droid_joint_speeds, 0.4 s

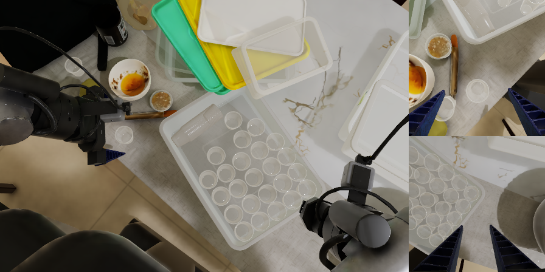R joints -78 -81 73 -134 -75 71 -29, 317 -204 150, 25 7 -97, 26 -96 0, 46. L joints 26 49 9 -139 61 69 118, 231 249 68, 33 -39 -86, -76 -64 0, 103. Camera 186 -15 821, 19 13 -97, 57 -82 0

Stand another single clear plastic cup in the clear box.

[0.00, 0.00, 0.00, 0.00, 0.00, 0.00, 0.00, 0.55, -0.01, -0.07, -0.15, 0.13, -0.13, -0.10, 0.10, 0.42]
